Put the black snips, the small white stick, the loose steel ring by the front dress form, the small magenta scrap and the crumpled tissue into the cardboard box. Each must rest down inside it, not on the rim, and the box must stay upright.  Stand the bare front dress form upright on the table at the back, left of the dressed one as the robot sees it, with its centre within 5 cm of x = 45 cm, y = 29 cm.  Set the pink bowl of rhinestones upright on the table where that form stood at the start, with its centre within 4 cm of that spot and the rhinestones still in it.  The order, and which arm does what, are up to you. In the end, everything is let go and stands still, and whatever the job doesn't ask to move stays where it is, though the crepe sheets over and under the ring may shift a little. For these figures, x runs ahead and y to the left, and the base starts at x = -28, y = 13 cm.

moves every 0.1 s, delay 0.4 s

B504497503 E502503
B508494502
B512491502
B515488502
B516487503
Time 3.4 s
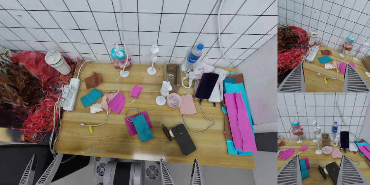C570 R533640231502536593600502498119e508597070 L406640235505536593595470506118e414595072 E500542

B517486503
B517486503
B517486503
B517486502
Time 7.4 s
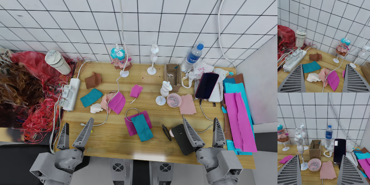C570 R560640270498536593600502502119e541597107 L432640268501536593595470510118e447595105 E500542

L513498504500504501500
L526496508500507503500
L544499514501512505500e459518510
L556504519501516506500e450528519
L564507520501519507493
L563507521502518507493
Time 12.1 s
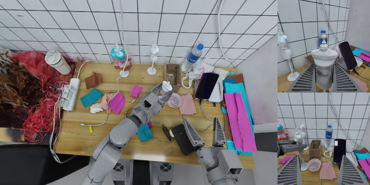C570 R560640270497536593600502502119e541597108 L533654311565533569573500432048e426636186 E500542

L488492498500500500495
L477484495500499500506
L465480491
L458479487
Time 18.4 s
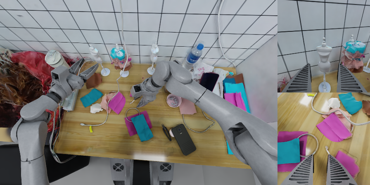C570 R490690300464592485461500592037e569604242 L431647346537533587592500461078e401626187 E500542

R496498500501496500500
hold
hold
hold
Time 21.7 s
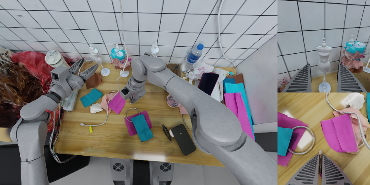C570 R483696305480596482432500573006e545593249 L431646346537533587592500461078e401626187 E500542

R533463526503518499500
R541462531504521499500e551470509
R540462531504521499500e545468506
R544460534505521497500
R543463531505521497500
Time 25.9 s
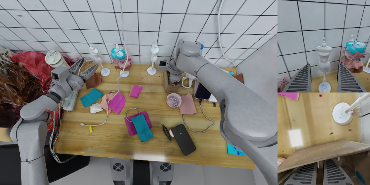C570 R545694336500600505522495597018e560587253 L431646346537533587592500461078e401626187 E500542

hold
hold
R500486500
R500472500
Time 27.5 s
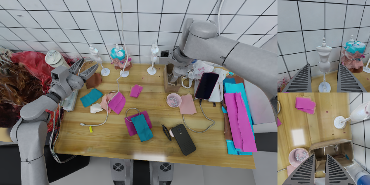C570 R542665326500600503519497598033e579565254 L431646346537533587592500461078e401626187 E500542

R495519436500487500519e525504483
R497522438500486500513
R497528438500486500519
R497532438500485500514
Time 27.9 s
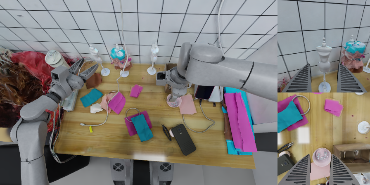C570 R537666300500600499506501600062e591563248 L431646346537533587592500461078e401626187 E500542

R498537443499482500525
R498541450499481500519
R495535467499484501522
R495529481498487501515
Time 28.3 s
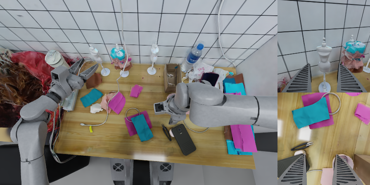C570 R534677273500600501483499599088e600566241 L431646346537533587592500461078e401626187 E500542

R496516493499493501508
R498505496
R499502498
R499502498
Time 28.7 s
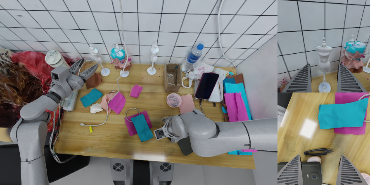C570 R535690260500600500463500593114e603570238 L431646346537533587592500461078e401626187 E500542

R499501498
R499501498
R499501498
hold
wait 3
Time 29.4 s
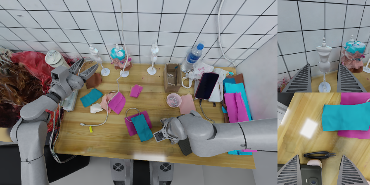C570 R534692259499600500459500591118e602571239 L431646346537533587592500461078e401626187 E500542

R500504500
R500507501
R501508501500499500500
R501507500
R500507500
R500507500
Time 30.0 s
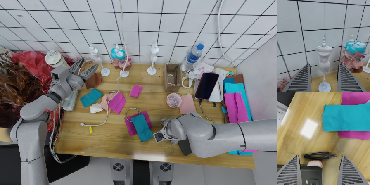C570 R534693259499600500459500591118e602571238 L431646346537533587592500461078e401626187 E500542

R500507499
R500504499
R501502499500499499495
R501502500500500499495
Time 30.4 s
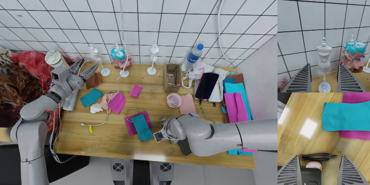C570 R534696259499600500458500591118e602572238 L431646346537533587592500461078e401626187 E500542

R501501501500500500491
R501500501500500500491
R501500501500500500491
R501500501500500500491
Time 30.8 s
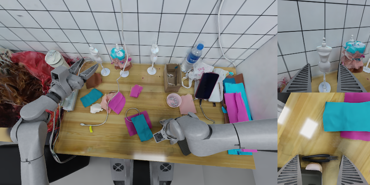C570 R534697259499600500458500591115e602573239 L431646346537533587592500461078e401626187 E500542

R500500501500500500491
R501500501500500500491
R501499501500500500495
R498485504500504501495
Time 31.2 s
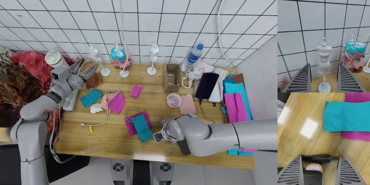C570 R534697259499600499458500591103e602573239 L431646346537533587592500461078e401626187 E500542

R495471507500508502495
R498461522500511503506
R501458534499511503500
R504460546500510502500
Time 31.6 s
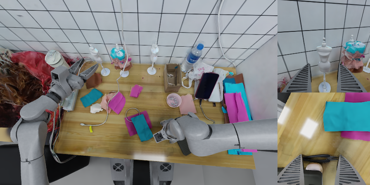C570 R533696259499600499459500591101e602573239 L431646346537533587592500461078e401626187 E500542

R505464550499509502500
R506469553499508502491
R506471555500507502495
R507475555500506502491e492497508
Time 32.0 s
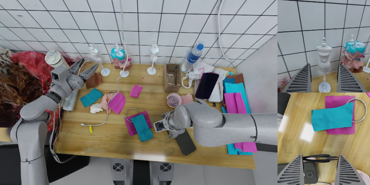C570 R533682268495600498472501596098e604567238 L431646346537533587592500461078e401626187 E500542

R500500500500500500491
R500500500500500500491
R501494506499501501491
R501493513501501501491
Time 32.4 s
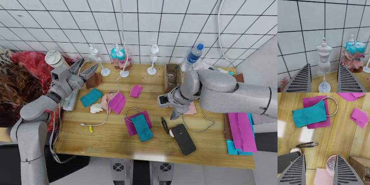C570 R535669289492600497483501598087e602562240 L431646346537533587592500461078e401626187 E500542

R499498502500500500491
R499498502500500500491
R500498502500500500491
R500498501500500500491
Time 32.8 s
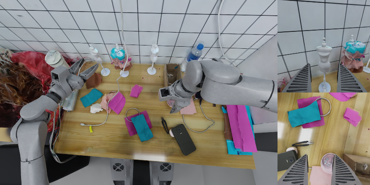C570 R536668292492600498484501599072e601563241 L431646346537533587592500461078e401626187 E500542

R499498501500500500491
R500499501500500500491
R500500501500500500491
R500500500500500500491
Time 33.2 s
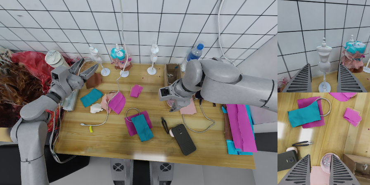C570 R536668292492600497484501599058e601563241 L431646346537533587592500461078e401626187 E500542

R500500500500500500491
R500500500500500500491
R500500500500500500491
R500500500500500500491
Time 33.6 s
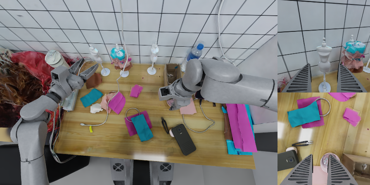C570 R536668292492600497484501599043e601562241 L431646346537533587592500461078e401626187 E500542

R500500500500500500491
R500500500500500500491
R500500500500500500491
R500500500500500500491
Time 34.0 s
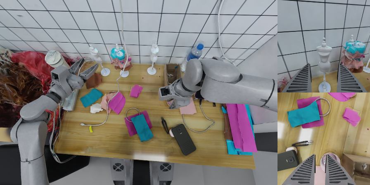C570 R536668292492600498484501599028e601562241 L431646346537533587592500461078e401626187 E500542

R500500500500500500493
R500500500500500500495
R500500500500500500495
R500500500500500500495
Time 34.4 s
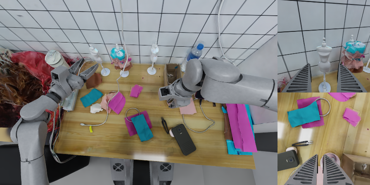C570 R536668292492600498484501599013e601562241 L431646346537533587592500461078e401626187 E500542

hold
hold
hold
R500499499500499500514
